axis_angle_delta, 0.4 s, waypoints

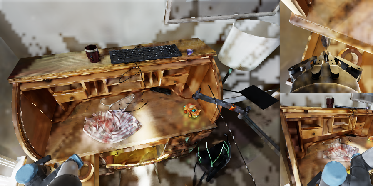R 453 465 119, 17 6 -98, 34 -94 0, 7. Camera 177 -14 1054, 66 -14 -74, -22 -98 -1

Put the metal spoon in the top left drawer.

position: 0.6 0.0 -2.9; rotation: 0.29 -0.92 -0.25 6.6; gripper: 0.0
